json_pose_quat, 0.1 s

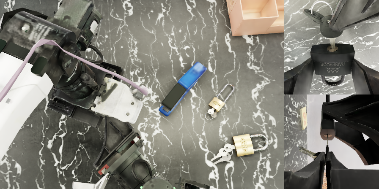R 275 62 140, 78 62 -1, -1 3 100, 4. L 317 106 145, -13 -23 -96, -89 46 1, 55. Camera 160 10 750, 24 -3 -97, -10 -100 1
{"right": {"position": [0.275, 0.062, 0.140], "rotation": [0.314, 0.299, 0.646, 0.628], "gripper": 0.004}, "left": {"position": [0.317, 0.106, 0.145], "rotation": [0.116, 0.513, -0.848, 0.065], "gripper": 0.055}}

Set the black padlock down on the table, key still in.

{"right": {"position": [0.275, 0.069, 0.137], "rotation": [0.296, 0.304, 0.651, 0.629], "gripper": 0.000}, "left": {"position": [0.321, 0.097, 0.145], "rotation": [0.108, 0.512, -0.849, 0.074], "gripper": 0.014}}
